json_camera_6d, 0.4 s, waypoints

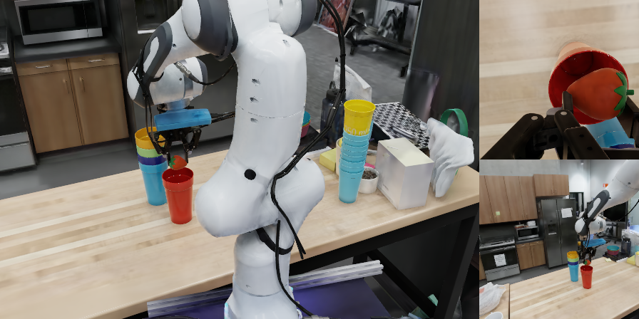R -170 2 1309, 1 86 50, -96 16 -25, 44. Camera 867, -1 -86 -51
{"arm": {"position": [-0.170, 0.002, 1.309], "rotation": [0.291, 0.477, -0.829, -0.957, 0.156, -0.247], "gripper": 0.044}}

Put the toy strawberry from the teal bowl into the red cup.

{"arm": {"position": [-0.178, 0.048, 1.341], "rotation": [0.292, 0.483, -0.826, -0.956, 0.180, -0.232], "gripper": 0.003}}
